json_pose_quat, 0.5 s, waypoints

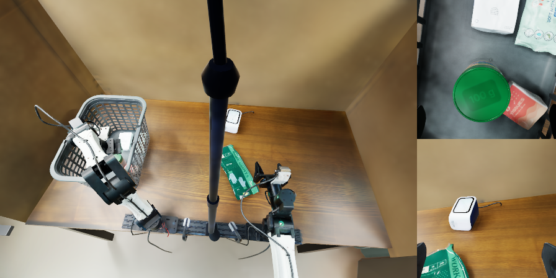R 246 -229 190, 99 12 -5, 11 -98 -19, 102. L 267 492 166, 28 5 -96, 24 -97 2, 97. Camera -147 15 979, 54 3 -84, 8 -100 1
{"right": {"position": [0.246, -0.229, 0.190], "rotation": [0.108, -0.724, 0.024, -0.681], "gripper": 0.102}, "left": {"position": [0.267, 0.492, 0.166], "rotation": [0.008, -0.982, -0.120, -0.144], "gripper": 0.097}}

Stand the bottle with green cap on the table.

{"right": {"position": [0.246, -0.229, 0.191], "rotation": [0.108, -0.723, 0.024, -0.682]}, "left": {"position": [0.262, 0.495, 0.075], "rotation": [0.016, -0.981, -0.128, -0.145], "gripper": 0.098}}
